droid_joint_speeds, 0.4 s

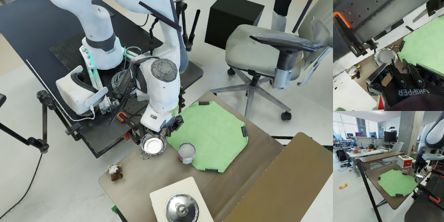R joints 0 25 -4 -144 4 168 19, 448 -41 70, -1 0 -100, 44 90 -1, 36. Camera 760 -299 810, -43 37 -82, 65 76 0

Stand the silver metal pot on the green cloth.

[-0.02, 0.12, 0.02, 0.05, 0.01, 0.07, -0.01, 0.59]
